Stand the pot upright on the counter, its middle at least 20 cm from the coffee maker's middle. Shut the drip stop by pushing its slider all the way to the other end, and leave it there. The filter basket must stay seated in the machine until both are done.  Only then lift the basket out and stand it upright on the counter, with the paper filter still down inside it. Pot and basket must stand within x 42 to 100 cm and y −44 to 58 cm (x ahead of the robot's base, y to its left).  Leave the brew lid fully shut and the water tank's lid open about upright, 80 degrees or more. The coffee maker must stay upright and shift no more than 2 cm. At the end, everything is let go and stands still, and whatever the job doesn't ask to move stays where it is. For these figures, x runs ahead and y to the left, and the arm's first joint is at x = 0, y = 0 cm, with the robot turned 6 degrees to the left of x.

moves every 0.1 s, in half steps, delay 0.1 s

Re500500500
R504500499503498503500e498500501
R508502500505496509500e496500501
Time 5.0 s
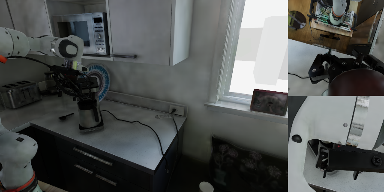C522 R388596470478594474403483520087e359527377

R512502499510492514500e494500502
R518502499514490521500e491500505
R523502500519488526500e487500506
R530502502524484529500e486500508
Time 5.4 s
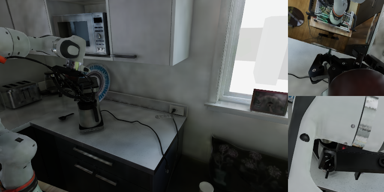C522 R390596469472593477404475515087e359527378

R534502503531482529500e484500509
R537500506537482529500e482500511
R542498509543482528500e481500514
R548496510549480526500e481500514
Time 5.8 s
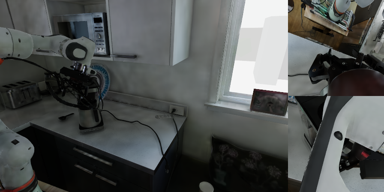C522 R395596469459591488409459502087e357527379

R555494510552480523500e482500517
R561492510557480520500e482500519
R567490511560482515500e485500521
R573488509563484510500e485500521
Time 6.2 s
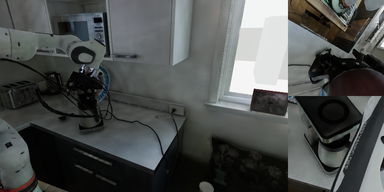C522 R404594469449586507415451481087e355527381

R578486506565486503500e485500521
R582482503566488499500e487500520
R582480498566490492500e487500520
R584478496563490487500e489500520
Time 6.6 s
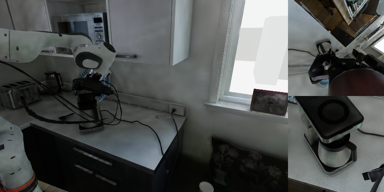C522 R416591468446578530418458461087e354527383

R583478494560492484500e491500519
R582478490556494478500e493500519
R578480489552498478500e493500519
R573482488546498477500e494500516
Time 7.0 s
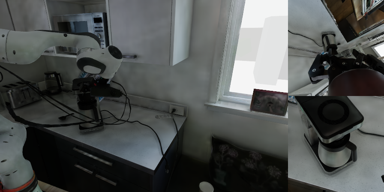C522 R428587466450571550417477449087e353527386

R563484489540500479500e494500516
R554486492533500478500e495500514
R544488494526500482500e495500512
R531492498519500486500e496500507
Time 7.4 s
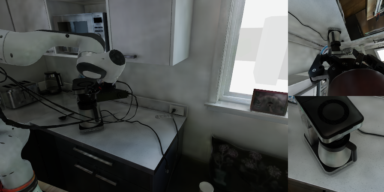C522 R436585463456566561416493447087e353527387

R519496503512502491500e496500507
R512498505509502494500
R510500506507502494500
R508500506505502495500
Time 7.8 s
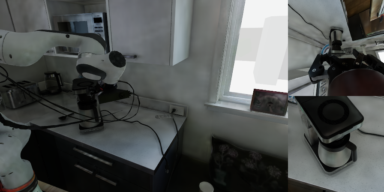C522 R437585463458565563416497446087e353527388

R508498506505502495500
R505498503
hold
hold
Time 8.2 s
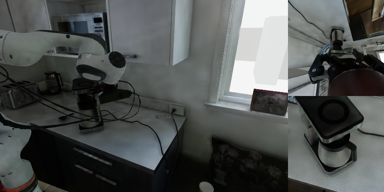C522 R438585463459564565415499447087e353527388

hold
hold
hold
hold
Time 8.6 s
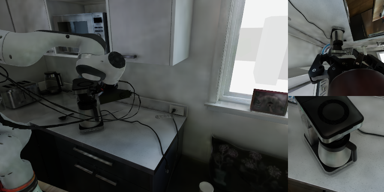C522 R438585463459564565415500447087e352527388

hold
hold
hold
hold
R493522519498496501460
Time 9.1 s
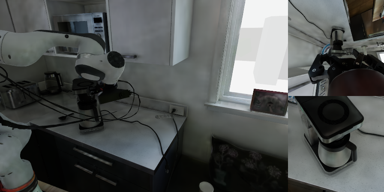C522 R438585463460564565415500447087e352527388

R483544538498494499460
R475564554496490499462
R479552545498492499473
R478554548498490499482
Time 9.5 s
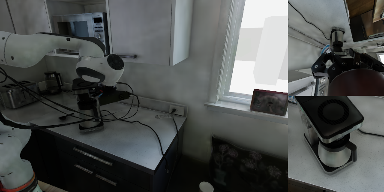C522 R435591468459566562417500445055e352527389

R480556549499490498492
R478564558498490499500
R484550546500492500500
R480554549498490501500
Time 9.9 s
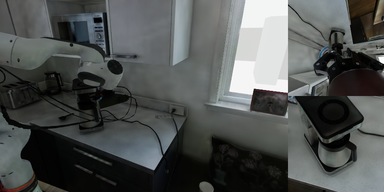C522 R432600475458568560418500442047e353527390

R481556551499490498500
R477564560498488499500
R482550548499490498500
R479552551500490500500
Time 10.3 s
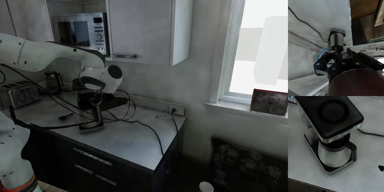C522 R428608482456569557421500439047e355527392

R479556553499490498500
R477564560498488499500
R480550549498490501500
R479552553498490501500
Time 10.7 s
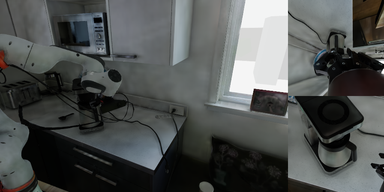C522 R425616488455571554423500436047e359527394

R480556557500490500500
R478560562499488498500
R479550551500490500500
R482546548500490500500
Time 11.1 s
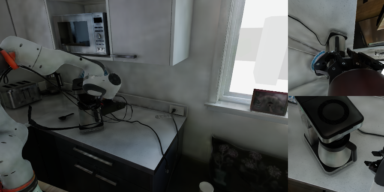C522 R422624495454572551425500434047e363527397

R487538543500490500500
R488532541500492500500
R490528538501492502500
R492522538502492501500
